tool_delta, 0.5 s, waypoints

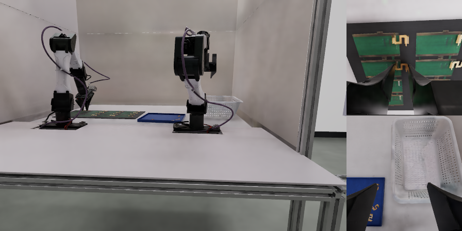R 149 -11 1114, 14 43 89, 99 0 -15, 94. L -559 194 1300, 5 91 41, 99 1 -12, 27. Camera 226, 0 18 98, 100 0 0

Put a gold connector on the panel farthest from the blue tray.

R501499500501500500499 L498502504500499499493
